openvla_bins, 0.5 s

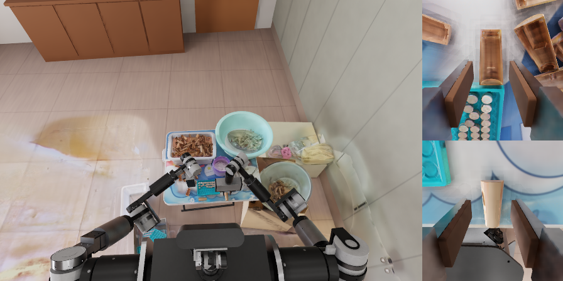R 91 308 1393, -1 57 82, 100 -5 4, 30. L -111 248 1442, 6 56 83, -11 -82 56, 28. Camera 1357, 1 -57 -82

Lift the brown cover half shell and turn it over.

128 128 128 128 128 128 100 128 130 131 128 128 128 98
